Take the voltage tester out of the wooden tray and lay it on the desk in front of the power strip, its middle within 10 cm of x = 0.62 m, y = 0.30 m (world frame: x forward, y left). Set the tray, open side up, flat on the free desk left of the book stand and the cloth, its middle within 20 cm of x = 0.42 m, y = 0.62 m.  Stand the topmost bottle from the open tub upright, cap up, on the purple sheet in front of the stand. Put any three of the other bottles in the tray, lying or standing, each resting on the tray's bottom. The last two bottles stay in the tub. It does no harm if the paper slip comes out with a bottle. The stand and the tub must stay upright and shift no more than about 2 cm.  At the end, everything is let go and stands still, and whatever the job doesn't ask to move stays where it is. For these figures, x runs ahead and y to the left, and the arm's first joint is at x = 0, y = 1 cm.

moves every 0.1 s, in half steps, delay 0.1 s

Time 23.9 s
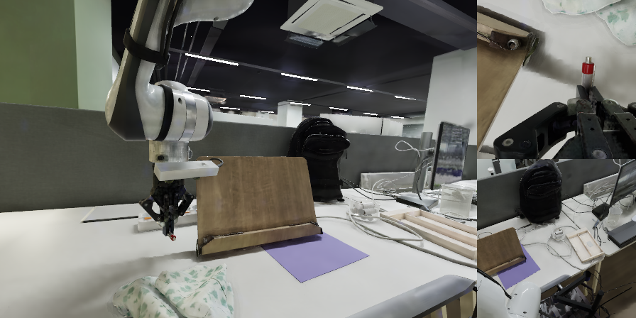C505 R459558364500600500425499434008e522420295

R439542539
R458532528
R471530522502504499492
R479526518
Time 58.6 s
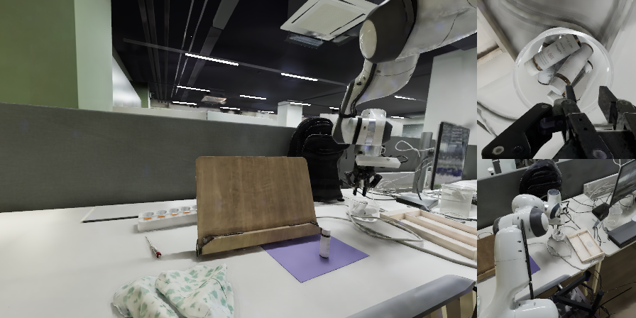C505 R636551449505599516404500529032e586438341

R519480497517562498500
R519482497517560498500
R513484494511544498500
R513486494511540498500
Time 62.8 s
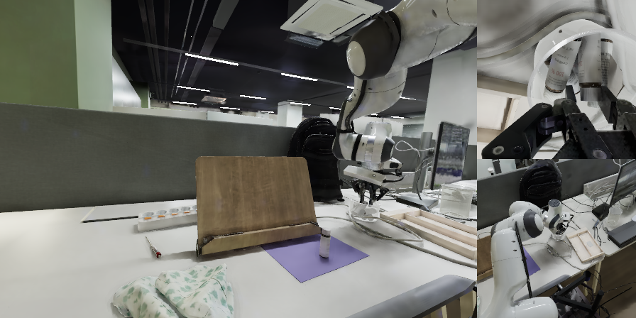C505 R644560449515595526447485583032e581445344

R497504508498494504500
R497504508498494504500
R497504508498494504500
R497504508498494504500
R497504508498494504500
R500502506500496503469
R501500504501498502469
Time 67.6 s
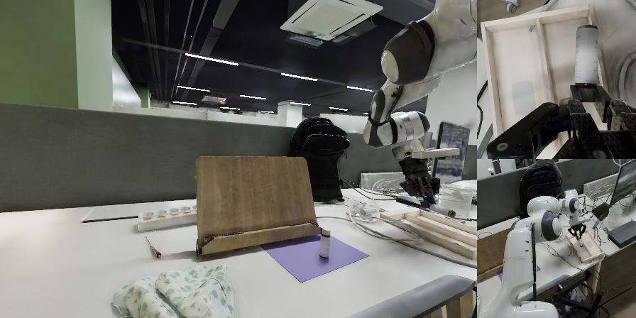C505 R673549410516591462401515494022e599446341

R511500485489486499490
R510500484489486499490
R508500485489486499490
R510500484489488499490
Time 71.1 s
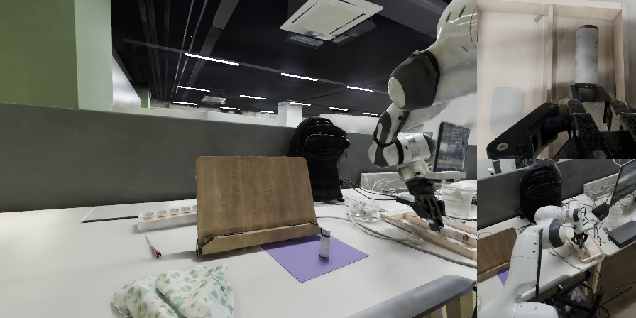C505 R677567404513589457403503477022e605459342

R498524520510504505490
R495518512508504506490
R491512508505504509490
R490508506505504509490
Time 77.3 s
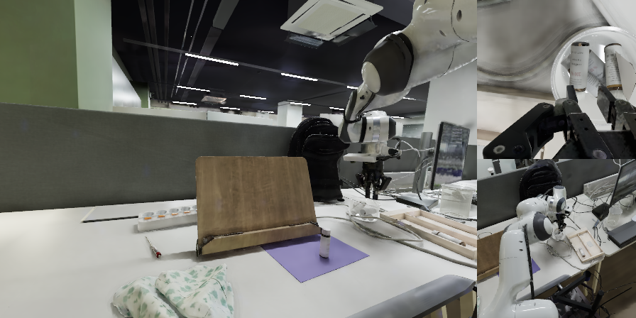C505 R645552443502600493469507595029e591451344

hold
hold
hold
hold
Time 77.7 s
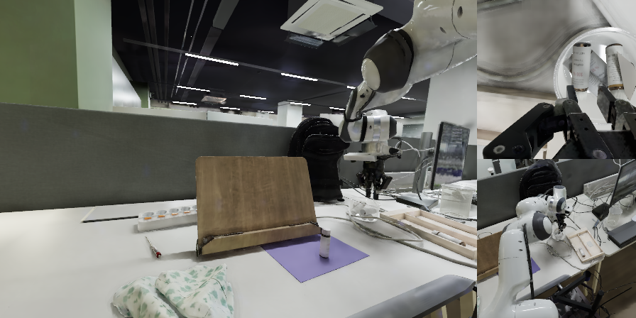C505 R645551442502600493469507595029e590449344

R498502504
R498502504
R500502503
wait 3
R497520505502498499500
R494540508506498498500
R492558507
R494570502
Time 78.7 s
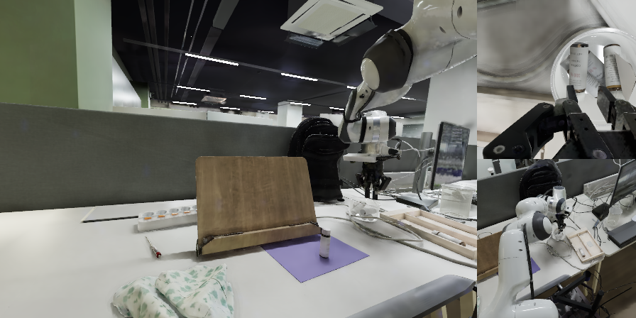C505 R644553443503600495469505595029e590450344

R497558500
R501552502
R503542503
R501536504
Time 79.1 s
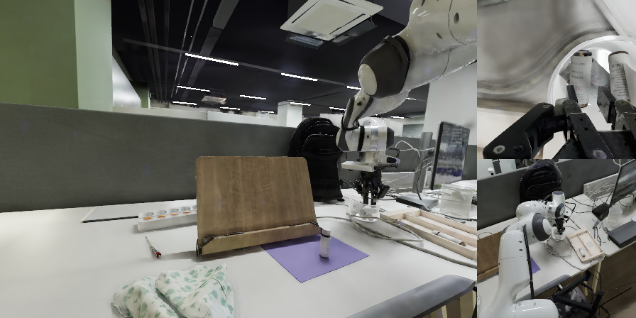C505 R643561442503600496469505595029e589453345

R502534506
R502532506
R504530507
R501522502498498501500
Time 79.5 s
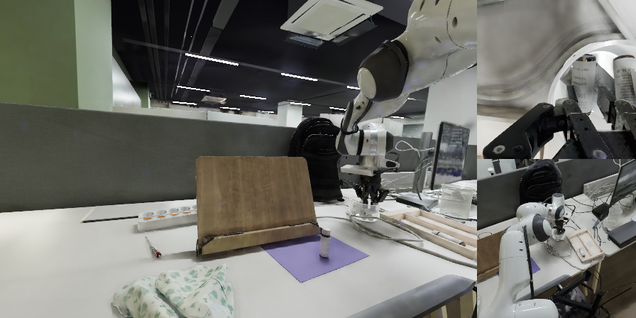C505 R643565442503600495469505595029e589454346

R500516497497498503500
R500512497
R500510497
R500508497
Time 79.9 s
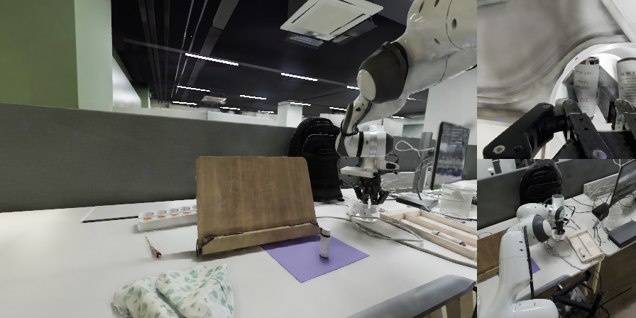C505 R643566441503600495469506595029e589455346

R500508497
R500508497
R500508497
R500508497
R502508499497498503471
R502506499497498503471
R501504502498498501474
R503502503498498501478
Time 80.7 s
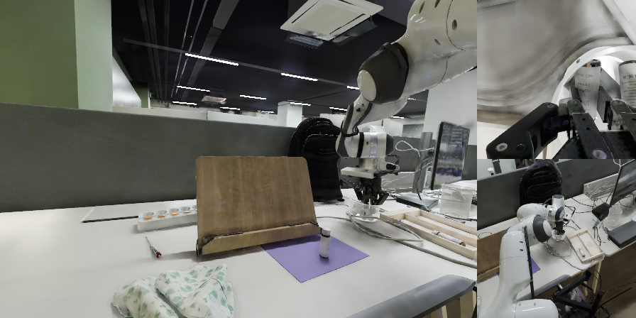C505 R643567441502600494469506595023e590455346

R503502503498500501478
R503502503499500498478
R503502503
R503502503
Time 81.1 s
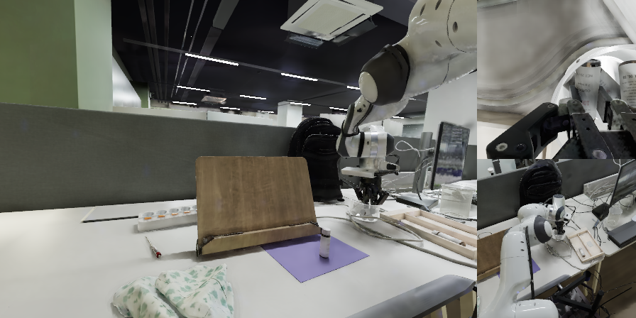C505 R643567441501600493469507595023e590456346

hold
hold
hold
hold
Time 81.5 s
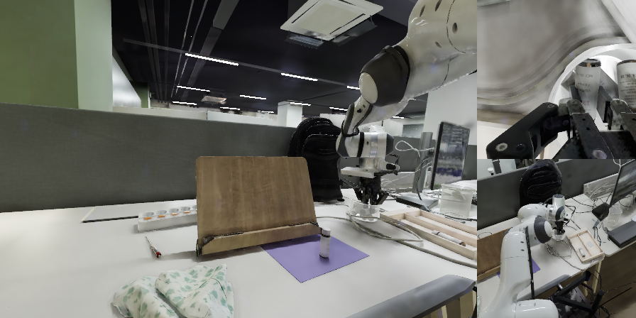C505 R643567441502600494468507595023e590457346

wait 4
R499486496497502500490
R495470494496500501490
R492448497494500502490
R490426498494500502490
R492402499
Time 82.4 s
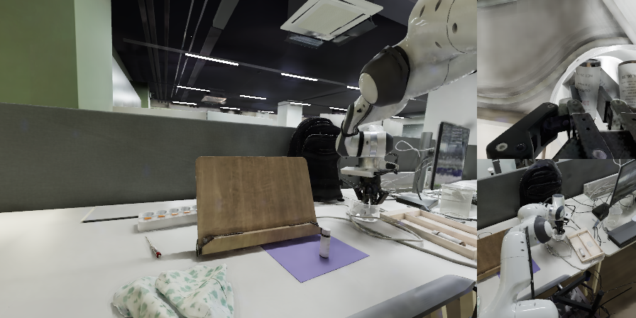C505 R643566441502600492468508594023e591456346

R492384499495502504490
R502394499500488503490
R513410500505476503490
R521438490507460505490
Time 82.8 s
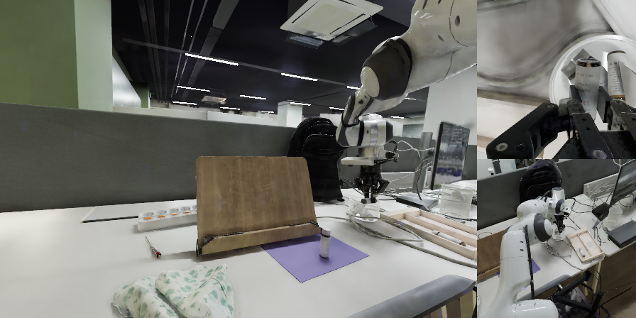C505 R644554443503600491466509594023e591453345

R527460479505450506490
R531474468504444507490
R528480465505442509490
R524480464503440510490
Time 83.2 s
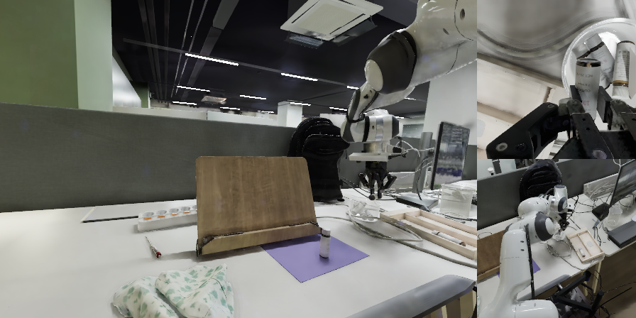C505 R650551442506600493446509584023e593450344

R518476463503440510490
R517472464503438510490
R514472464505438512490
R516472463505438512490
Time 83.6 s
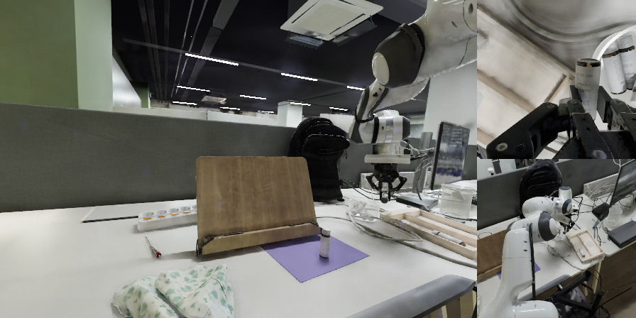C505 R656552437505600494425508566023e596447342

R516472463506438510490
R517472464505438509490
R516472463505438509490
R514474464505438509490
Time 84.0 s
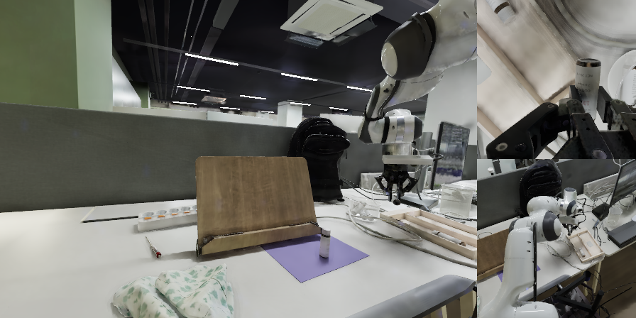C505 R662552433505600495409506541023e599444341

R515474466505438509490
R515474466505440509490
R514472467505444509490
R506472474507456508490
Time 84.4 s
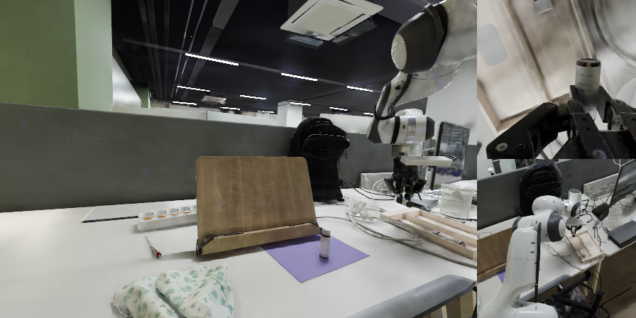C505 R668552429503600496401504514023e603442339

R500472479507460508490
R496472480505464506490
R494474481505466506490
R496474483505468506490
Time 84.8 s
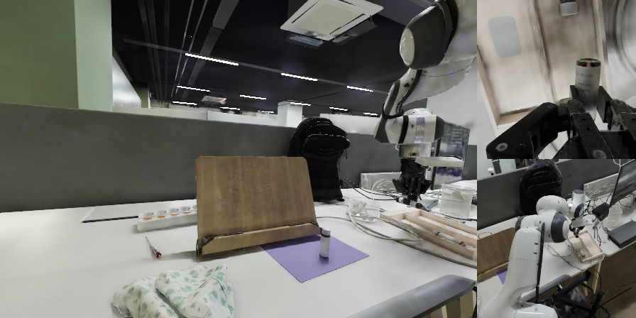C505 R671552426502600497400502496023e606441337

R493474485505474506490
R495472485507476505490
R495472485505474503490
R491472487505480503490
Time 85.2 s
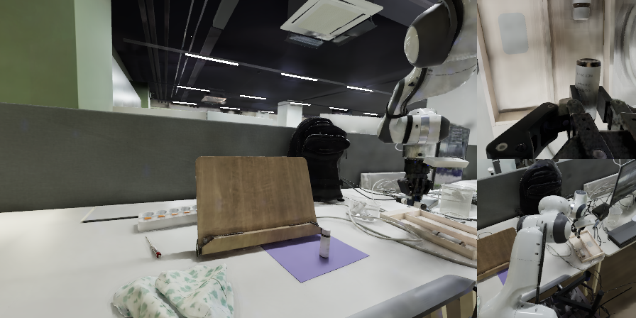C505 R673552425501600497401501486023e608441336

R487472490504486505490
R484474493505490503490
R482474494505492503490
R482474494505492503490
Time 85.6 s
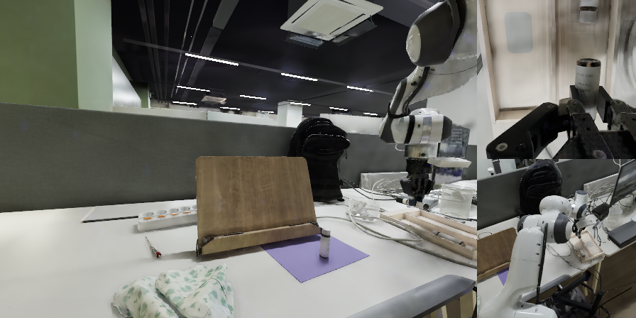C505 R674552424502600497402501481023e608440336

R484472493505494503490
R484474490504496505490
R487482488
R491492487
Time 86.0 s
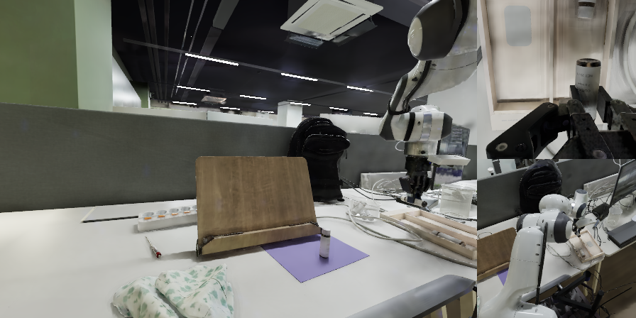C505 R673549425501600499402501478023e608438335

R495504488
R499510493
R502510499
R503506503
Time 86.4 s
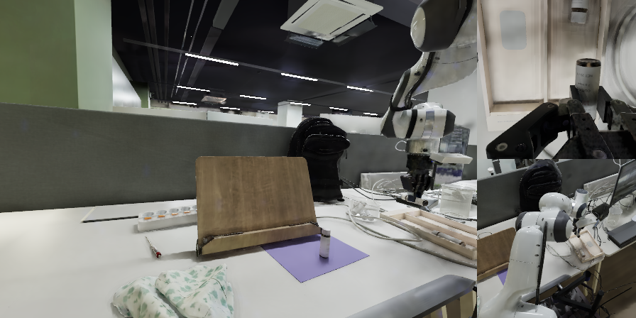C505 R671548423499600499402499478023e608435333

R505502506
R505502506
R505502506
R505502506
R505502506
R505502506
R505502506
R504502505
R504504505
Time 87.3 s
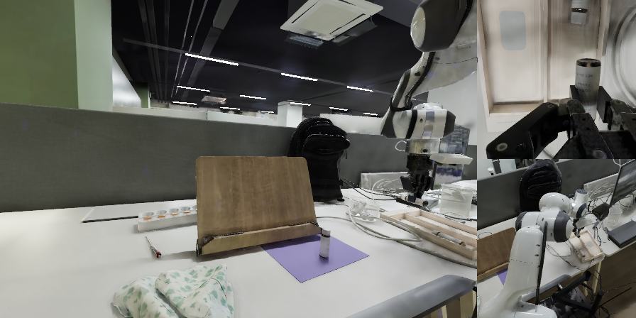C505 R671548423500600500402499478023e608435333

R503504503
R501504502
hold
hold
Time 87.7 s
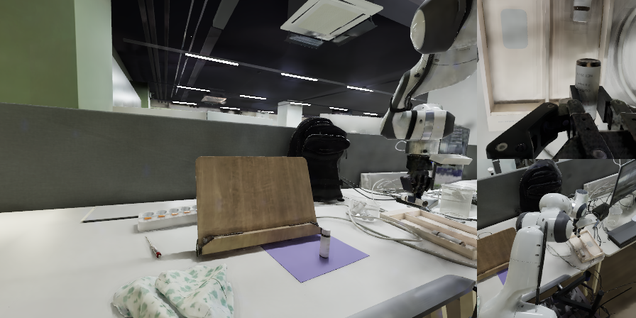C505 R672548424500600500402500478023e608436334

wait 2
R499498498
R499498496
R499498496
R503524503502502499490
R505550512
R506574513502502496490
R506586516
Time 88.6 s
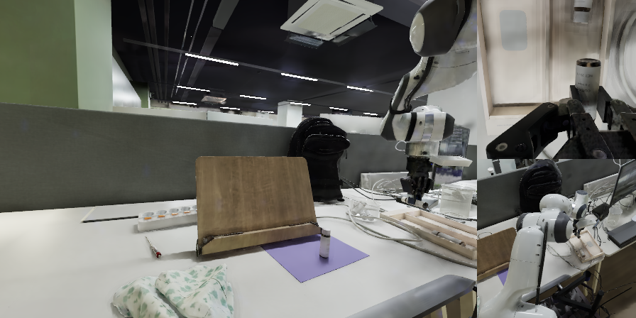C505 R672551423500600499402500478023e608438334

R506572516502502496490
R502558517
R501546520
R501528520
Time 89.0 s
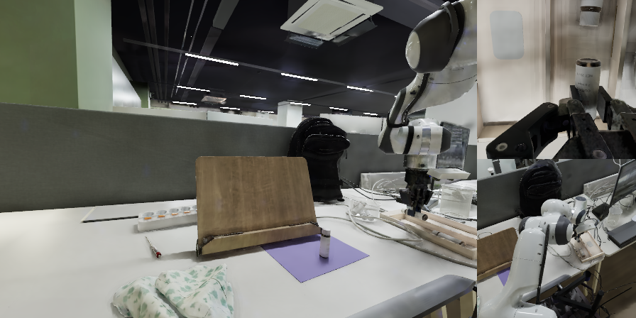C505 R673562423501600497402500479023e609444337

R500528518506502500490
R499528517506502500490
R499528517506502500490
R499524517507502499490
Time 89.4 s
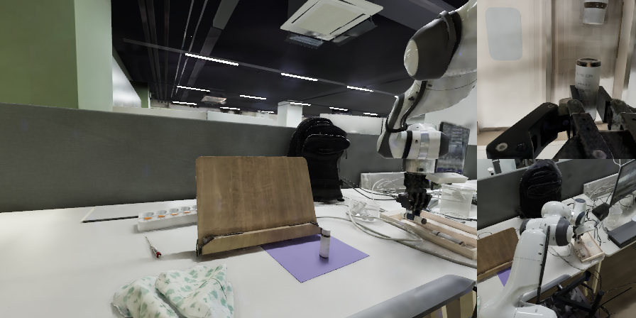C505 R673566423501600496402501479023e610447338

R499522517507502499490
R497522515506502500490
R497518515506502500490
R493512511504502502490
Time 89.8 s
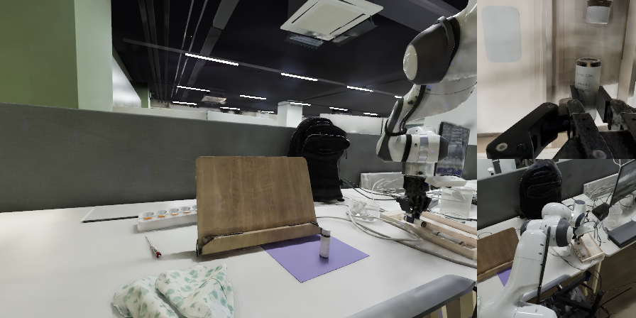C505 R673568424502600497402501479023e610449338

R491508505503502503490
R490506503
R490504503
R490504503
R490504503503502503514
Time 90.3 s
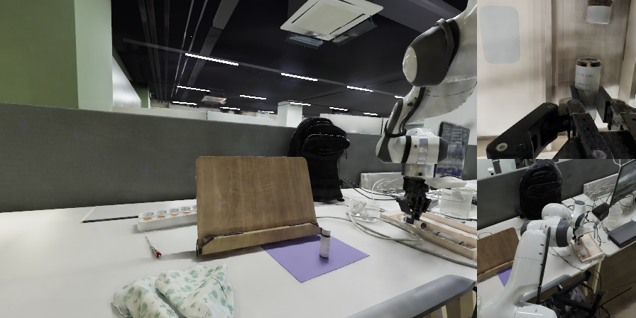C505 R673569423502600496402501479023e610450339

R490504503503502503510
R490504503503500503510
R491504502
R494502502
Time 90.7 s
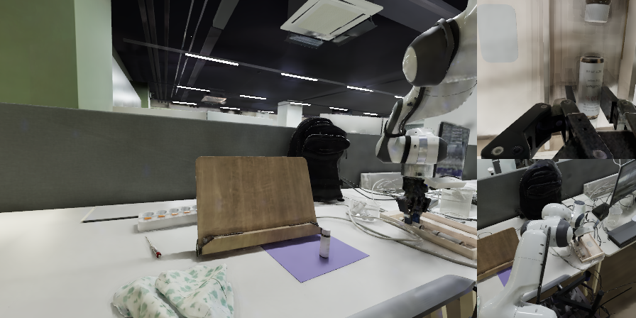C505 R672569424502600496402501479033e610450339

hold
hold
hold
hold
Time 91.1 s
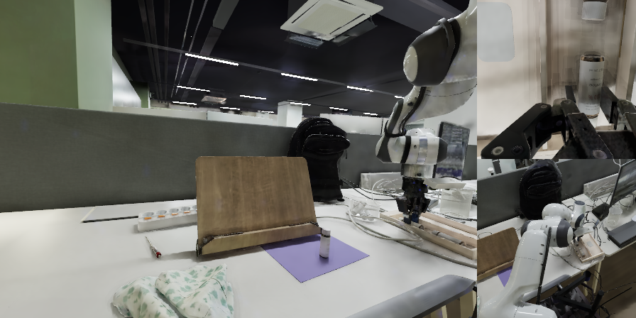C505 R672570424500600497402500480033e610450338

hold
hold
hold
hold
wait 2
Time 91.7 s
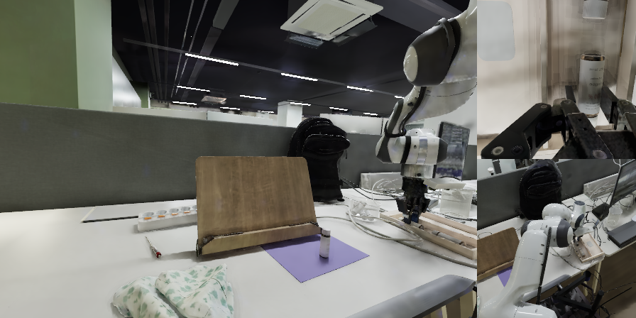C505 R672570424501600497402500480033e610450338

hold
hold
hold
hold
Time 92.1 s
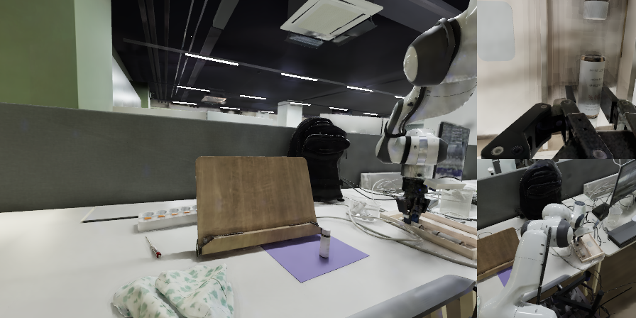C505 R672570424501600497402500479033e610449338

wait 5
R494470490495502504500
R487442479491502505500
R478420490492506507493
R472406501495510504493
R459418522498520501495
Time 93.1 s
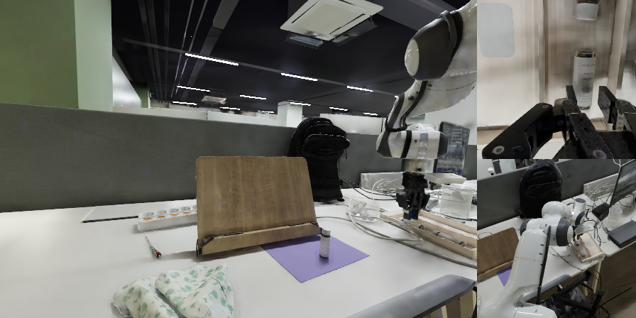C505 R671563424499600497402498479028e609446338

R443436538501530502500
R451466529500526500500
R444478530498530501500
R441482529497534503500
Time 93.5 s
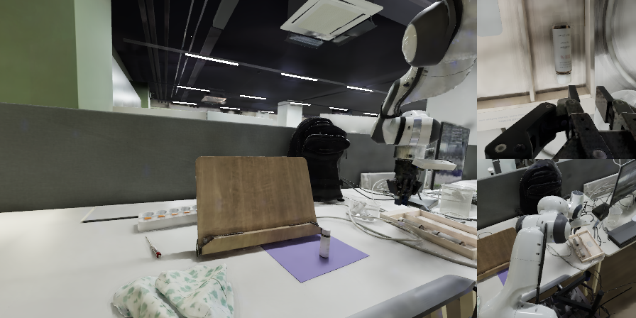C505 R665553430497600500401497487026e607441337

R435480538497538503500
R429476543497540503500
R425478548497540503500
R426482552497540503500
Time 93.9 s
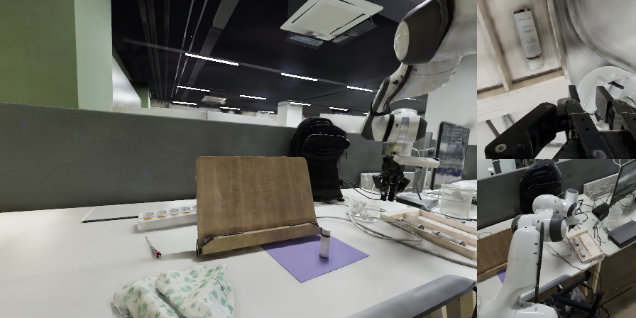C505 R654551437495600502400495505026e603440338

R453490538496532501500
R461496534496528501500
R466504531496528501500
R468508533496526501500
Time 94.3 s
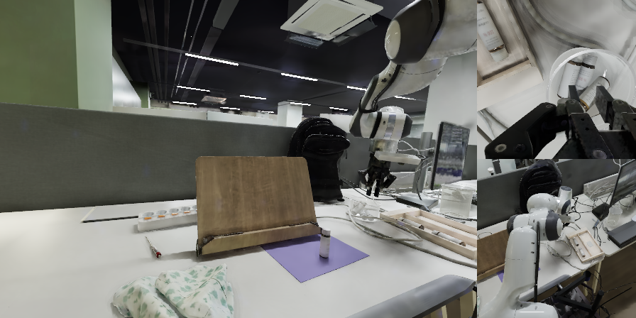C505 R644549442493600504402492519026e599440339

R475510529494522500500
R479514528494518500500
R484516527496516498500
R487518525496516498500
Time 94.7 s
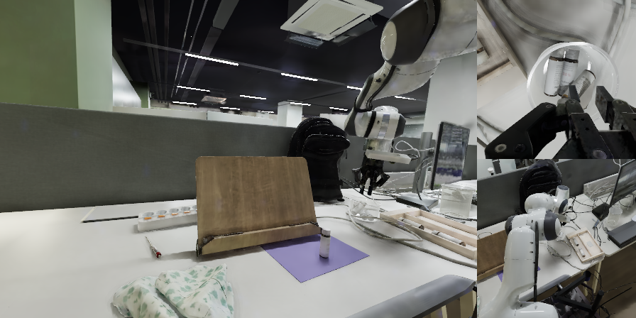C505 R639548445491599505404490527026e597441340

R488518523495514497500
R490516525495514497500
R490516525495512497500
R491516523496512498500
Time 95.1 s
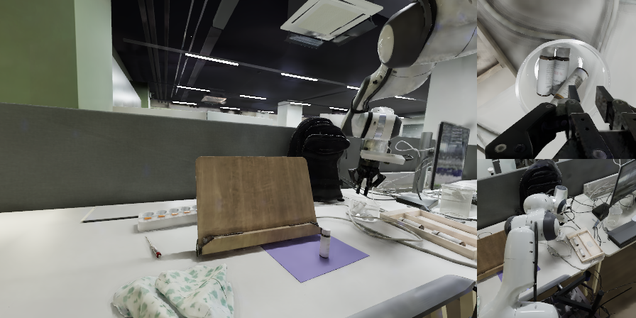C505 R636549447491599505406489532026e596442340

R494516521496510498500
R497514515495508497500
R500514513495508497500
R502512511495506497500
